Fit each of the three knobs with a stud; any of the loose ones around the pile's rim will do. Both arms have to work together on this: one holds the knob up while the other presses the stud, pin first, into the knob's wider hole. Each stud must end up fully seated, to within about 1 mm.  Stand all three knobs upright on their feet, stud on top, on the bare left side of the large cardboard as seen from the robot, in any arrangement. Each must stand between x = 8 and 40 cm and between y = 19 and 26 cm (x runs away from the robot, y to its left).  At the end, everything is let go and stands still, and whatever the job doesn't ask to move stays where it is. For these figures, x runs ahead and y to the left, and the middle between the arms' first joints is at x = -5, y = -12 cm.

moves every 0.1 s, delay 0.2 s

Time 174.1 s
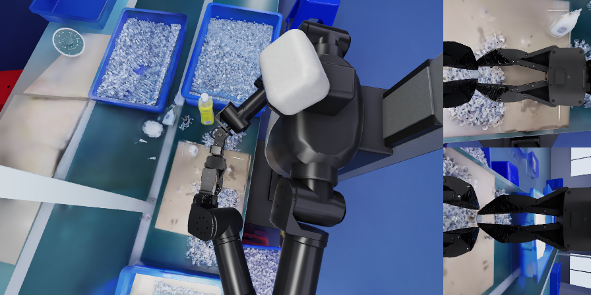C572 R484740275480531407402500521027e561702392 L484738276506596528598500480013e520650192

R505496513
R505494512
R505493511
R505492510 L499502495
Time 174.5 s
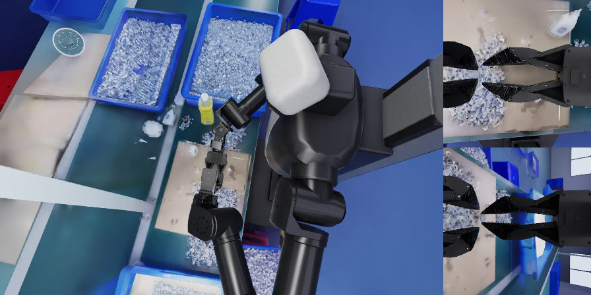C572 R485737280480532407402500521027e563701396 L484738276506596528598500480013e520649192

R505492510 L497504489
R506492510 L496505485
R506492510 L495504485
R506492509 L496504485499499500490
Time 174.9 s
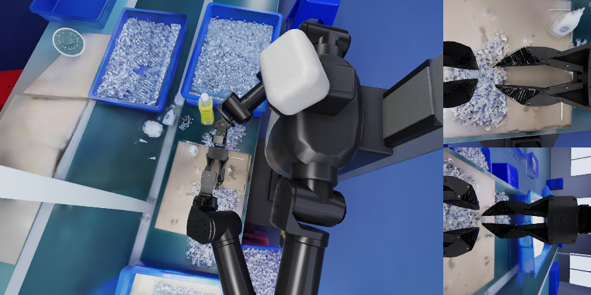C572 R487733283480532407402499521027e565700399 L484739273506596529598500479013e521646191

R505492510 L496505485
R505492510 L496505485
R505492510 L496505485499499500490
R506492509 L496505484
